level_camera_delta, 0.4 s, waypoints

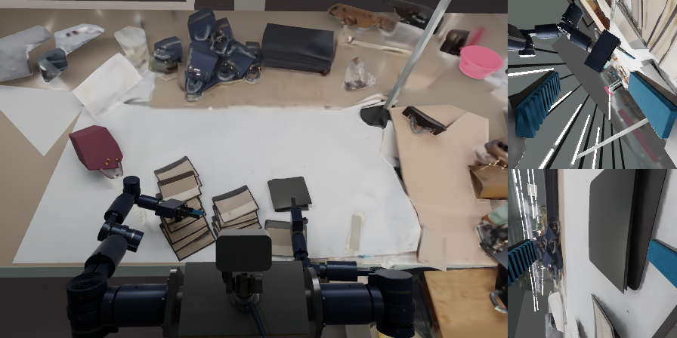R 205 1263 615, 0 37 93, 8 93 -36, 92. L -209 1202 552, 97 2 -23, 13 79 60, 56. Camera 1350, 2 84 55, 100 -2 0

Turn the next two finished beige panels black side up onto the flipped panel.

R500468473500500501501 L500500500500500500499
